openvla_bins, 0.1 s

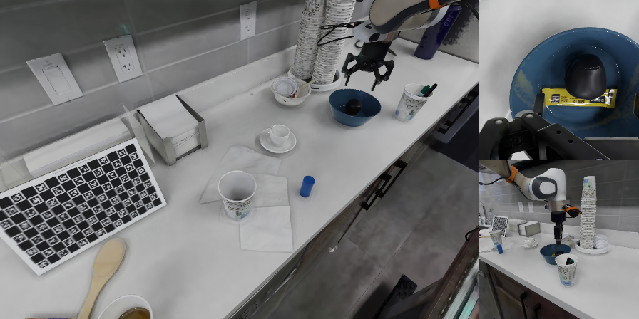R 414 -252 869, -2 68 73, 93 28 -24, 82. Camera 581, 1 -67 -74

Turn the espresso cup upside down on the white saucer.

128 128 128 128 128 128 239
